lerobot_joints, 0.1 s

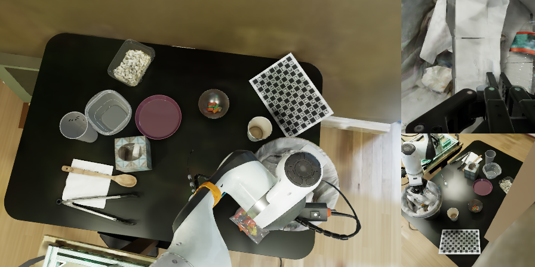R joints -56 15 12 -113 -14 134 -47, 438 -464 287, 1 -17 -99, -18 97 -17, 9. Camera 340 -230 1188, 21 5 -98, 20 -98 0
{"j1.pos": -55.9, "j2.pos": 15.4, "j3.pos": 11.7, "j4.pos": -112.5, "j5.pos": -14.0, "j6.pos": 134.5, "j7.pos": -46.5, "grip.pos": 10}

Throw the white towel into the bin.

{"j1.pos": -56.8, "j2.pos": 16.3, "j3.pos": 12.5, "j4.pos": -111.8, "j5.pos": -11.9, "j6.pos": 134.4, "j7.pos": -49.6, "grip.pos": 0}
